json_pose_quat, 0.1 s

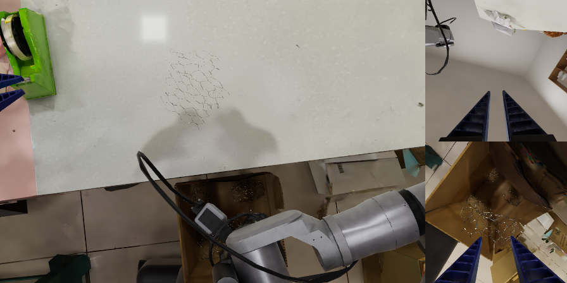R 181 -92 -25, 7 6 -100, 79 -61 2, 46. L 423 256 241, 26 -97 0, 91 24 -35, 22. Camera 287 -11 849, 9 -2 -100, 0 -100 2
{"right": {"position": [0.181, -0.092, -0.025], "rotation": [0.010, -0.895, -0.443, -0.046], "gripper": 0.046}, "left": {"position": [0.423, 0.256, 0.241], "rotation": [0.475, 0.327, 0.629, -0.522], "gripper": 0.022}}

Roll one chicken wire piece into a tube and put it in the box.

{"right": {"position": [0.177, -0.094, -0.061], "rotation": [0.009, -0.896, -0.443, -0.043], "gripper": 0.000}, "left": {"rotation": [0.538, 0.403, 0.581, -0.459]}}
